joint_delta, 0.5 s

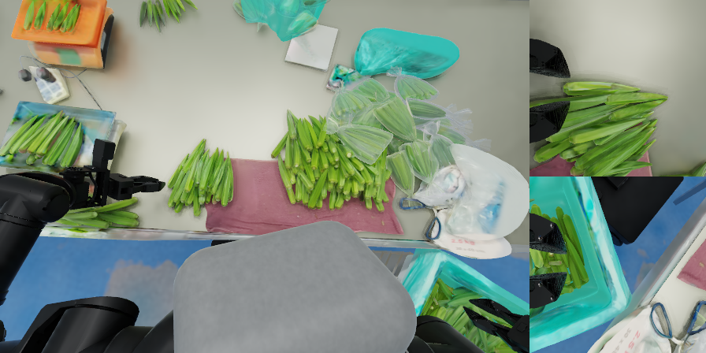R joints 70 -25 -59 -95 -4 -11 71, -1 -588 73, 29 24 -93, 64 -76 0, 23. L joints 26 65 17 -110 65 59 -22, 344 368 64, 30 -45 -84, -36 -87 34, 29. Camera 153 11 862, 27 1 -96, 3 -100 0

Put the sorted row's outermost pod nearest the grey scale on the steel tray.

R500500500500500500500501 L447489424527483476509501
